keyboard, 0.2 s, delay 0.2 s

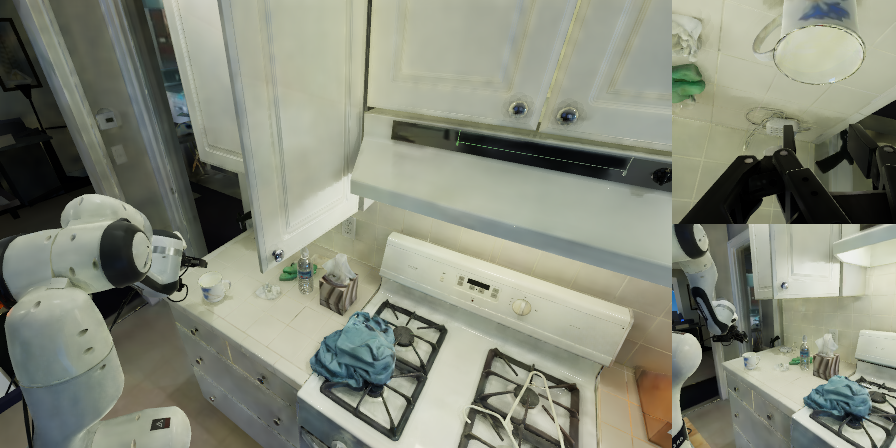R -495 757 915, 27 71 65, -96 12 27, 40. Camera 956, 0 54 84, 100 0 0

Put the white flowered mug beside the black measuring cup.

> a7 f8 s1 x1
